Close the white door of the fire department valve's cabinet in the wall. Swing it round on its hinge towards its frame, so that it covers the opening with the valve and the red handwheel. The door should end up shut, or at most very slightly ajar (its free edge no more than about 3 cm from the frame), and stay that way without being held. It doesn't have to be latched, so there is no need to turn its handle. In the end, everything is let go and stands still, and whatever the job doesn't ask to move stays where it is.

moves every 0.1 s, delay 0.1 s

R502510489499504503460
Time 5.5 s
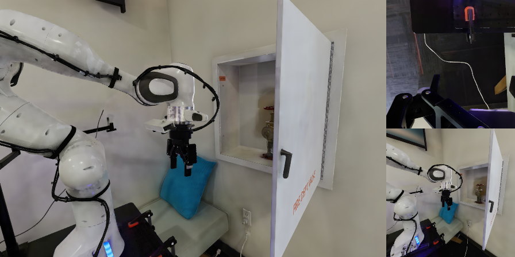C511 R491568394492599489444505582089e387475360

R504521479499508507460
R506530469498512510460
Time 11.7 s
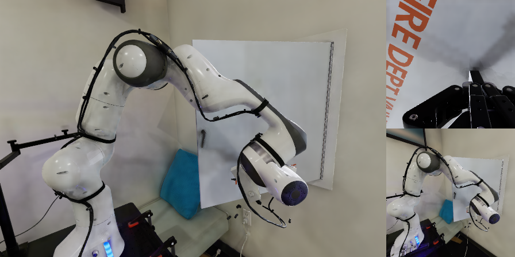C511 R563571442499509600451413508000e476483381

R517490547
R520492547499499500500
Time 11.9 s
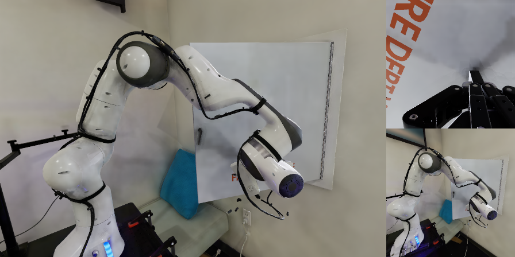C511 R564570449498510600450414507000e476483383

R521493548499499500500
R523495548
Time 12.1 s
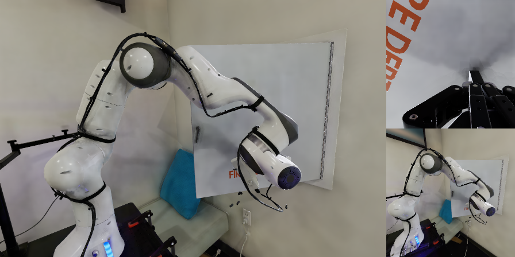C511 R565568456496510599449414507000e477484385

R524497549499499500500
R525498549
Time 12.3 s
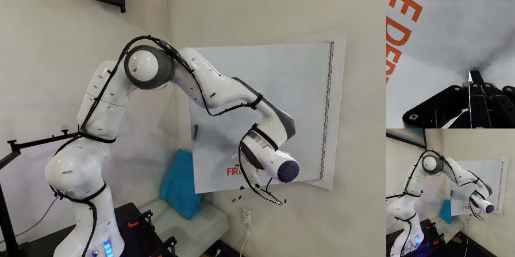C511 R567568463495510599449414506000e478485388

R527498549
R528498549499501500500
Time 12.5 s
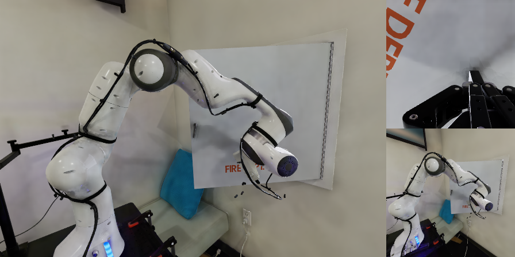C511 R569567470494511599448415506000e479487390

R528498549
R529497549
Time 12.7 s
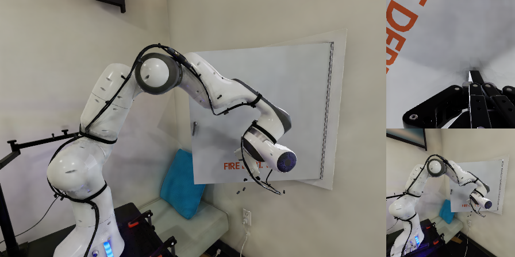C511 R572567477494511599448415507000e480488392

R530497549499502500500
R531497549
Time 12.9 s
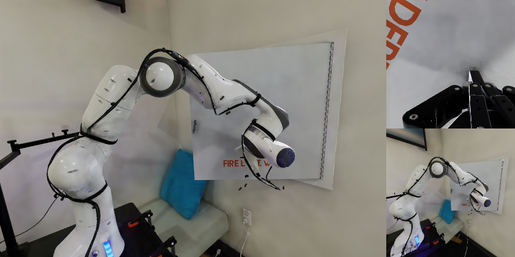C511 R574567483494512599448415507000e482490395

R531498549499503500500
R532498550499504500500
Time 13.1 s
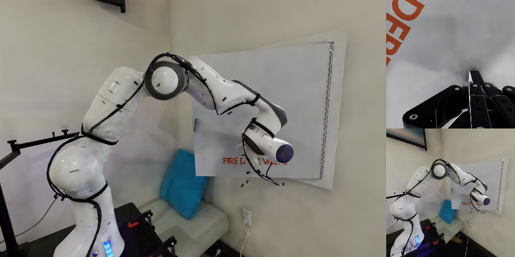C511 R577566490494513599448415508000e483493398

R532498550500505500500
R533498550500506499500
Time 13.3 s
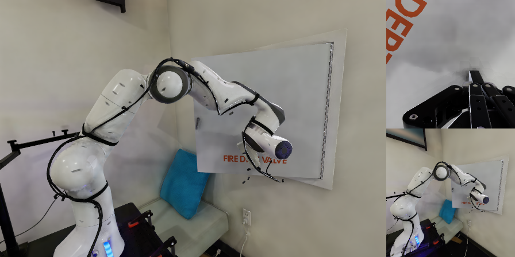C511 R580566497496513599447415509000e485495400

R534498550501506499500
R534498549501506499500
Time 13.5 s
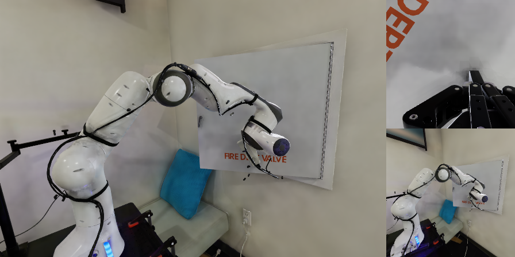C511 R583566504498513599447416510000e486498403

R535498548502507499500
R536498548502508499500
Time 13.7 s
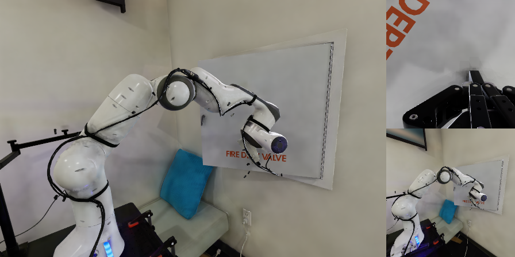C511 R586566510500513599446416511000e487501406

R535498546503509499500
R530498535502507499500
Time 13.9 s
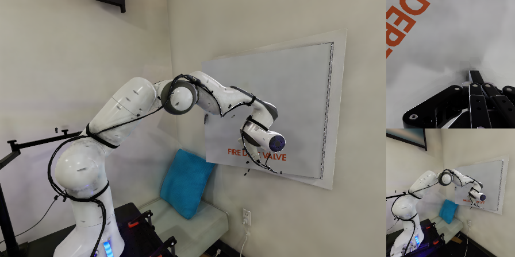C511 R589566517504513599446417513000e488505409

R527498531503507499500
R525498525503507499500
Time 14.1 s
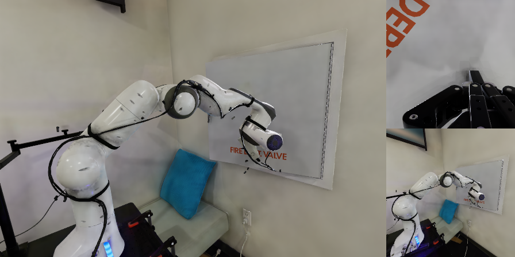C511 R591566521506512599446417513000e489508412

R524497523503507499500
R521498520502506499500
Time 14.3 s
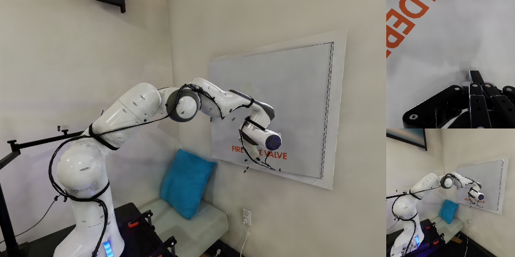C511 R594566524509511599446417514000e490511413

R519498518502506499500
R517497516502505500500
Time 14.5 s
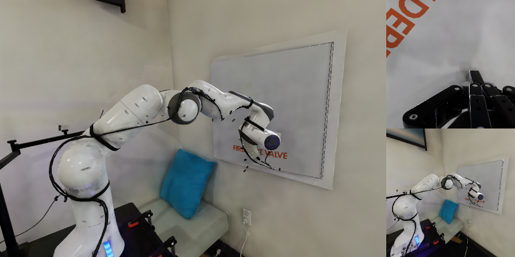C511 R595566527510510599445418514000e490513415

R516497514502505500500
R515497513502505500500
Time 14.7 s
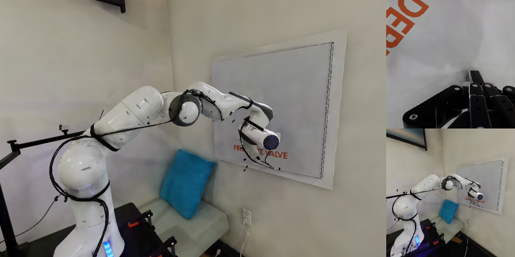C511 R596566528512510599445418515000e490514415

R514497513502505500500
R514497513502504500500
